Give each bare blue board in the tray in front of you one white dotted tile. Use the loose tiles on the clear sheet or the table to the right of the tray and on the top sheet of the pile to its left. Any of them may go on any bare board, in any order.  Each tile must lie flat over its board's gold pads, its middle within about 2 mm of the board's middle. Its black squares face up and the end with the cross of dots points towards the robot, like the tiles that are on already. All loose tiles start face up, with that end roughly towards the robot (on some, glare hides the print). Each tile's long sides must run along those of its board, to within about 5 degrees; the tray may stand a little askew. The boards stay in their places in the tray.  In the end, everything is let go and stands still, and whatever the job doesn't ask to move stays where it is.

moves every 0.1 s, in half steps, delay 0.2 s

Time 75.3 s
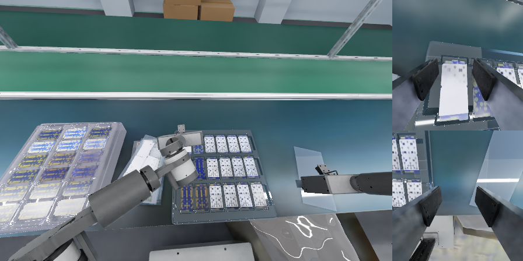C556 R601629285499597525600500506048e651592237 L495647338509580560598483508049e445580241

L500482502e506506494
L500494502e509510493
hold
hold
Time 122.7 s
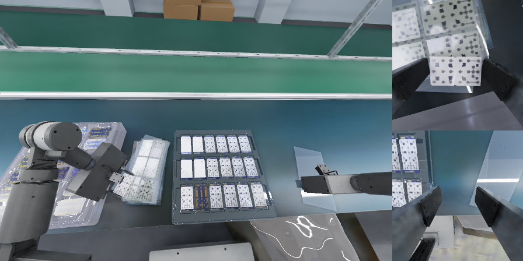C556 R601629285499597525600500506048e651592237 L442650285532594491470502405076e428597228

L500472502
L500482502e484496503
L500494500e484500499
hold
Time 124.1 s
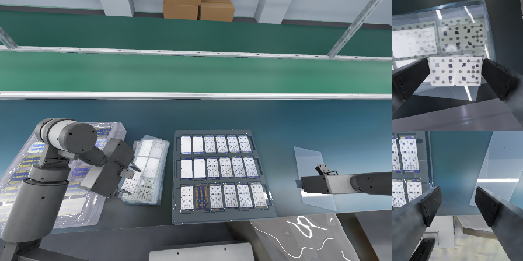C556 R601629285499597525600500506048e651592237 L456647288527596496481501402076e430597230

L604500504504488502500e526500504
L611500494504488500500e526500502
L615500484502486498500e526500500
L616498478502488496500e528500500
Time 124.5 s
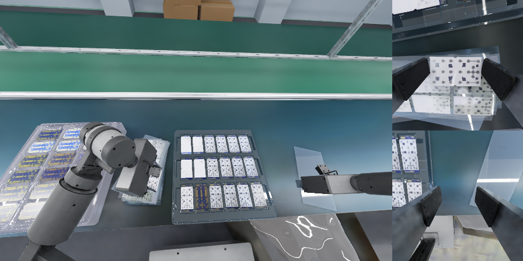C556 R601629285499597525600500506048e651592237 L476647289525597500491502400076e434596230

L610498472500490496500e528500500
L603498465498490494500e524498500
L595498463500492494500e522500498
L581498462498492496500e520500497
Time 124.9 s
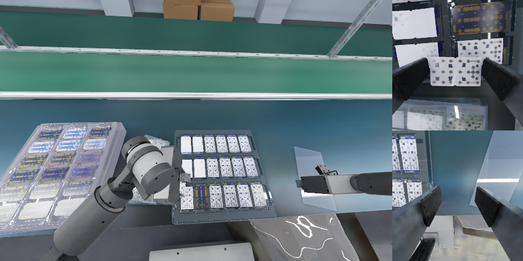C556 R601629285499597525600500506048e651592237 L500647283529596503501503400076e440596230

L565498467498494496500e516500499
L546498473498496496500e510502497
L525498484e506502498
L510498495e502500500
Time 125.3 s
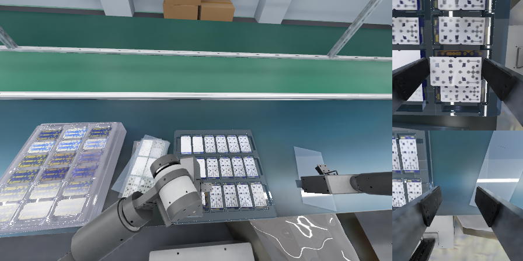C556 R601629285499597525600500506048e651592237 L515646276531595504506502400076e443596230

hold
hold
hold
hold
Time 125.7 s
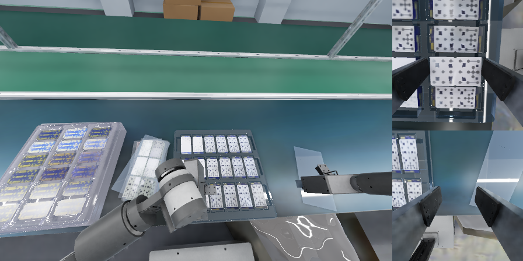C556 R601629285499597525600500506048e651592237 L516646276532595504506502400076e443597230

L498508500e494506498
L494522502500500496500e484510493
L492524501e482512493
L496512502e492504497
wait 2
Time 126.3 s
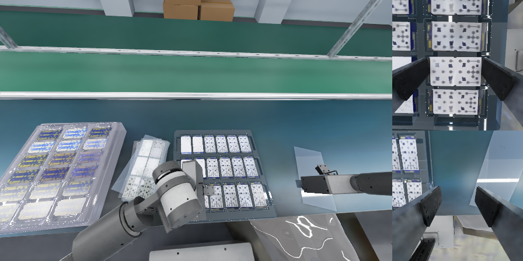C556 R601629285499597525600500506048e651592237 L515649276534594504506502400076e442598229

hold
hold
L500500500500500500514
hold
L500500500500500500496
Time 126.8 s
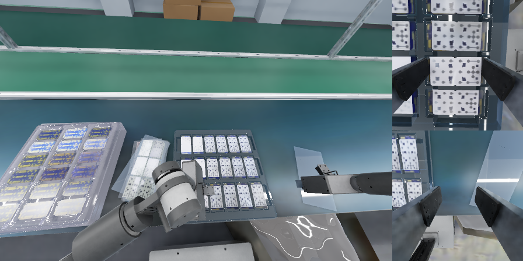C556 R601629285499597525600500506048e651592237 L515649276534594504506502400083e442598229

L500500500500500500494
hold
hold
hold
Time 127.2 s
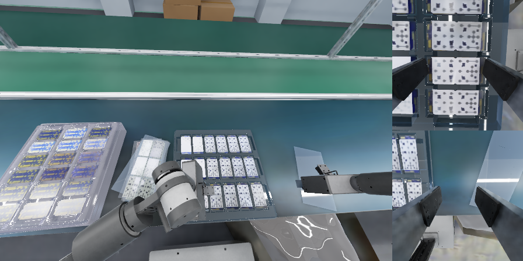C556 R601629285499597525600500506048e651592237 L515649276534594504506502400081e442597229

hold
L500490500
L500480500
L500478500
L500482500e487486515
L500490500e487488513
hold
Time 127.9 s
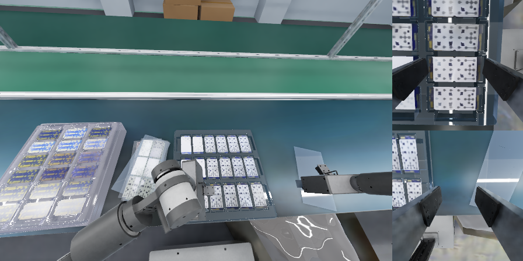C556 R601629285499597525600500506048e651592237 L516646275534594503506501400081e442596230

hold
hold
L478496502e486502501
L423482504496498504500e452502503
L363464506493496508500e415498504
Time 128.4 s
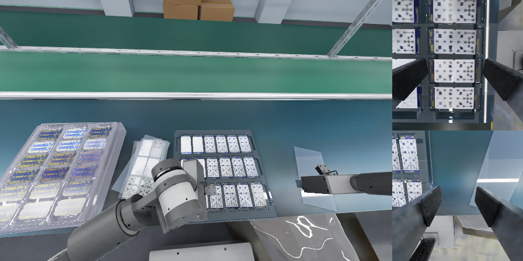C556 R601629285499597525600500506048e651592237 L514645275534594504506502400081e437595232

L323446503497498508500e390492500
L314438497499498510500e384486494
L338444490501500512500e402482493
L399460489503502508500e438486494
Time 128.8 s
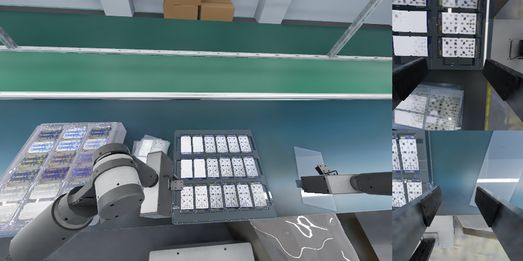C556 R601629285499597525600500506048e651592237 L476633275528596501508499400081e419594231

L460486495e474494496
L494498500
hold
hold
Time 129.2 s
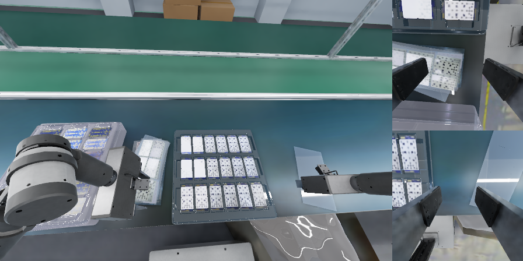C556 R601629285499597525600500506048e651592237 L466629274525597502507501400081e410592231

hold
hold
hold
hold
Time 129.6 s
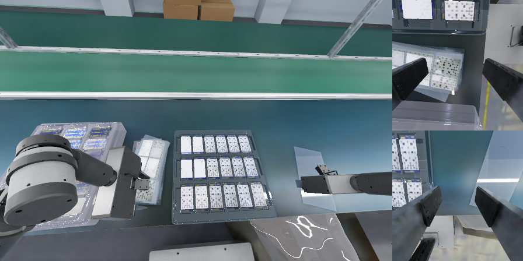C556 R601629285499597525600500506048e651592237 L466629274525597502507501400081e410592231

hold
hold
hold
hold
